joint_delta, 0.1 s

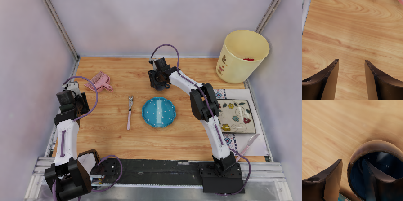R joints 32 139 115 -28 -8 9, 489 24 44, 45 43 -78, 48 -86 -19, 35. L joints 20 56 39 -24 4 3, 271 390 146, 73 19 -66, 25 -97 0, 42. Camera -166 12 966, 51 3 -86, 2 -100 -2

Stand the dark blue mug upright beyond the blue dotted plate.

R500494504509499500501 L500500500500500500501
